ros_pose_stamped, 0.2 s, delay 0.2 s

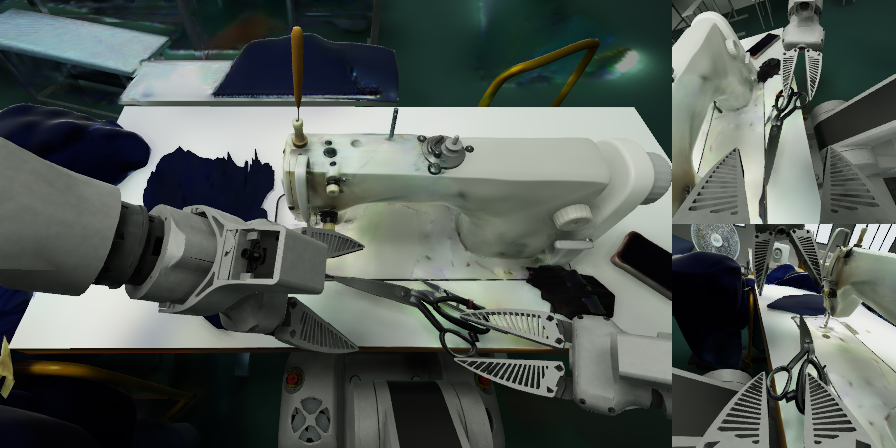R 402 -38 63, 27 82 -50, 96 -22 16, 49. L 437 128 139, 13 -64 -76, -97 7 -23, 109. Camera 304 145 531, 51 0 -86, 1 -100 0
right_pose: {position: {x: 0.4018, y: -0.0377, z: 0.0626}, orientation: {x: -0.655, y: -0.569, z: -0.429, w: 0.253}}
right_gripper: {position: 0.0486}
left_pose: {position: {x: 0.4369, y: 0.1276, z: 0.1388}, orientation: {x: 0.609, y: -0.713, z: 0.303, w: 0.169}}
left_gripper: {position: 0.1089}

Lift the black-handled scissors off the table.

right_pose: {position: {x: 0.4038, y: -0.0435, z: 0.0651}, orientation: {x: -0.597, y: -0.631, z: -0.420, w: 0.262}}
right_gripper: {position: 0.0070}
left_pose: {position: {x: 0.4369, y: 0.1277, z: 0.1388}, orientation: {x: 0.610, y: -0.713, z: 0.303, w: 0.169}}
left_gripper: {position: 0.1097}
